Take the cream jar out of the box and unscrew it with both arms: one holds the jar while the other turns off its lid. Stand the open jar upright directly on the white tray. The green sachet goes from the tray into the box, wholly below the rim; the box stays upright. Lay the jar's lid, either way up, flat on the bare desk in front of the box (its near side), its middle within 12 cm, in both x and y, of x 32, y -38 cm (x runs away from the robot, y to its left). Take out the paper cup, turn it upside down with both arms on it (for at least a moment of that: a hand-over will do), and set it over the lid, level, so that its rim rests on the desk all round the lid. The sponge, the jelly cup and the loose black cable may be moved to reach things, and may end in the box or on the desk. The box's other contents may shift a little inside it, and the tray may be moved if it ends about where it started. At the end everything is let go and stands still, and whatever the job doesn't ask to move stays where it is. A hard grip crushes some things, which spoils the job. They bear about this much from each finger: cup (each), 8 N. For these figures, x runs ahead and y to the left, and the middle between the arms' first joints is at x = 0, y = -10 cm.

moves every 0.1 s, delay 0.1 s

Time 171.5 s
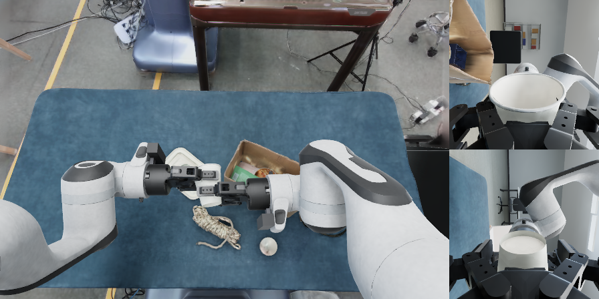C568 R489646282400501497499400500085e554553208 L501646292600499500499400500063e429555216

R499502501
R499502501
R499502502
R500502502
R500502502
R500502502
R500502502
R500501502
R500500502
R500499502
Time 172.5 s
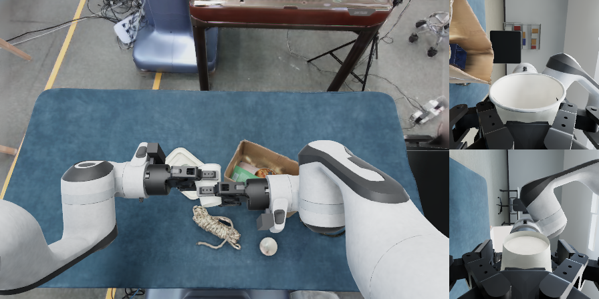C568 R489646282400500497500400501085e554553209 L501646292600499500499400500063e429555216

hold
hold
hold
R500499498
R500499498
R500499498501499500460
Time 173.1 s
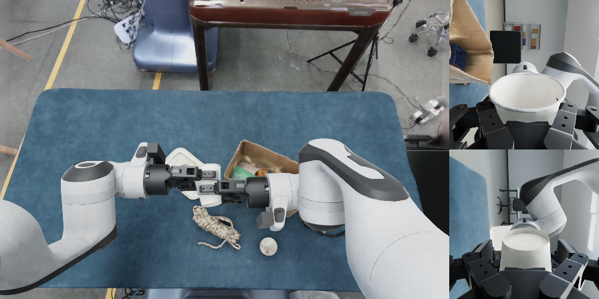C568 R489646283400500497500400501085e554553209 L501646292600499500499400500063e429555216

R500500498501500500460
R500500498501500500461
R500500498501500500477
R500500498500500500492
hold
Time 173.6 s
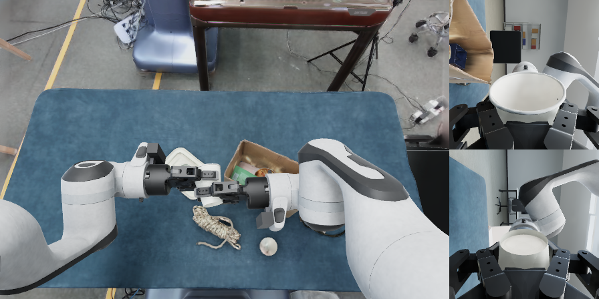C568 R488646283400499496501400500045e554553209 L501646292600499500499400500063e429555216

hold
R501502499
R501502499
R501502499
R501502499
R501502499
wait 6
L501500500500500500522
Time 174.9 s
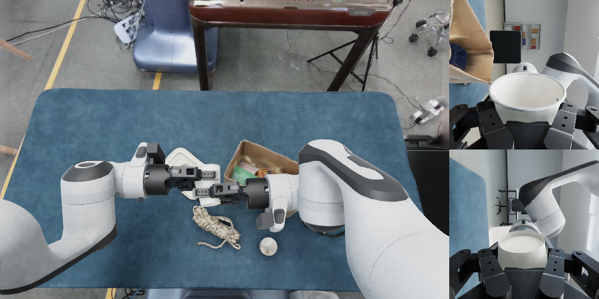C568 R488646282400499496501400501045e554553209 L501647292600499500499400500063e429555216

L501500500500500500522
L501500500500500500522
R500497500 L501500500500500500509
R499495500
R499495501
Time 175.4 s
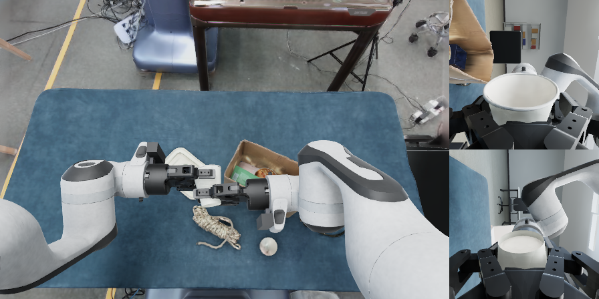C568 R489647282400501497499400501045e554553209 L501646292600499500499400499085e429555216

R499495501
R499495501
R499495501
R499496501
R500497500
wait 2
L485501499
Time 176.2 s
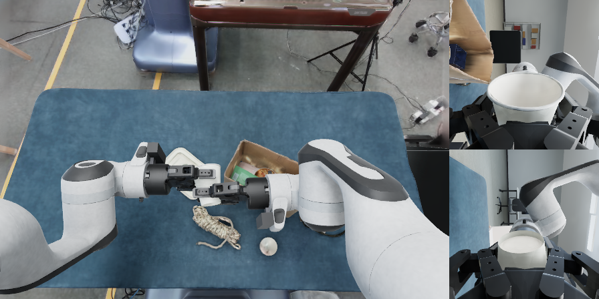C568 R488646282400500497500400500045e554553209 L501646292600499499499400499085e428555216

L470501499
L470501498
R510499500 L460500498
R521499500 L456500497
R527499500 L455500496
R530501499498500500500 L451500496
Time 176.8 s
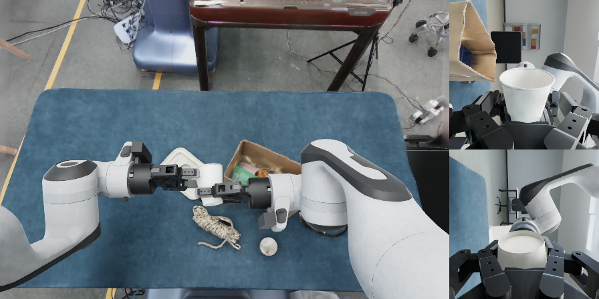C568 R492646282400499497501400500045e555553209 L489647292600500500500400499085e426555216

R529502497496500500500 L449500496
R520503496496500500500 L462500497
R515506491490501500500 L466500498
R511509487485503501500 L471500499
R512512480480504501500 L479500499
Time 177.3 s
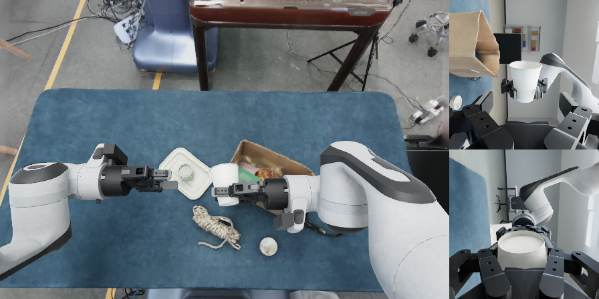C568 R499646282400499499501400504045e557553209 L476646292600500501500400500085e422555216

R515514476476506502500 L485501500
R517514475474507502500 L491501500
R517513475473508503500 L495501499
R517511475473509503500 L495501499
R516510476473509503500 L495501499
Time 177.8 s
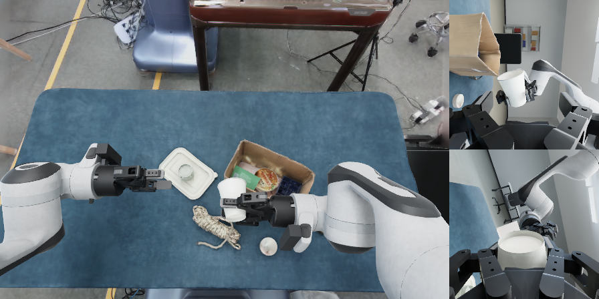C568 R505652274400496507506406535045e559553208 L472646292600500501500400500085e421555216

R516510476473509503500 L495500500
R516510477473509503500 L496500501
R517511479472510502500 L497500500
R518512480472510502500 L499500500
R519514483472510502500
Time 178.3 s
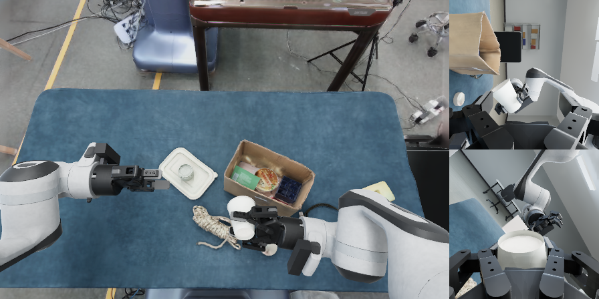C568 R510656266402495518516423562045e560552205 L471647292600499500499400500085e420555217

R520517484473509501500
R522520487473509501500
R523522489473508501500
R525524491472508501500
R526526492472508501500
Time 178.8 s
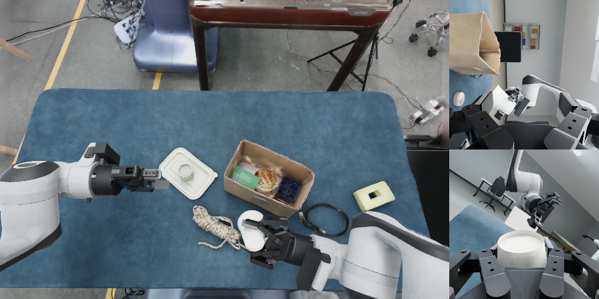C568 R516662263404498529525445579045e562552203 L471647292600499500499400500085e420555217

R527528493472508502500
R528529494472507502500
R527531494472507503500
R527533495472507503500
R524532494474507503500
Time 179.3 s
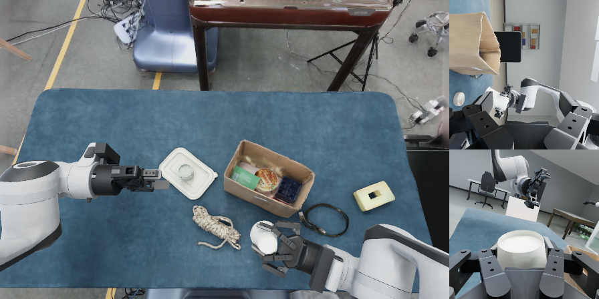C568 R525668261408506538535473590045e564552202 L471647292600499500499400500085e420555217

R522531494476506503500
R518531494481504502500
R514530495485503502500
R510527496489501501500
R508526497492500501500
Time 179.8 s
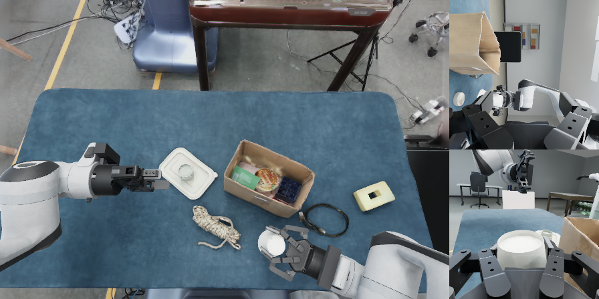C568 R531676260411512543543494590045e568554205 L471647292600499500499400500085e420555217

R507525499494499501500
R506525499495499501500
R505525499496499500500
R505525498497499500500
R504524498
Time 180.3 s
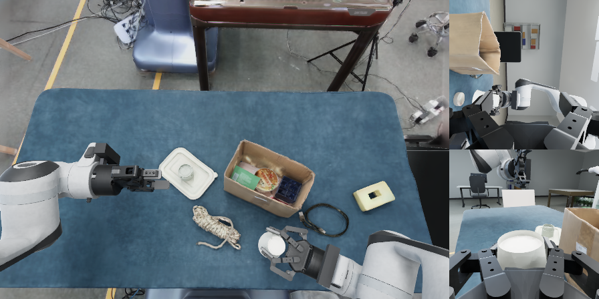C568 R532680260410512543543498590045e571556211 L471647292600499500499400500085e420555217

R504522498
R503519499
R503516499
R503514499
R503513499
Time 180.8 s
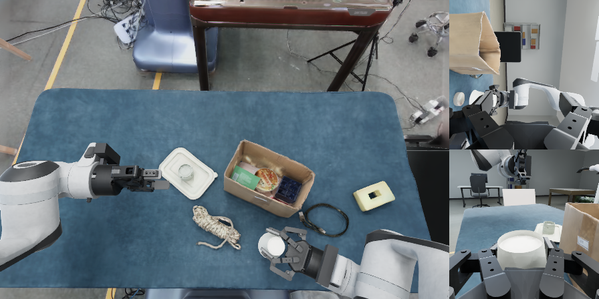C568 R532682260410512542542499591045e573558214 L471647292600499499499400500085e420555217

R502513499
R502512499
R502510499
R501506499
R501503500
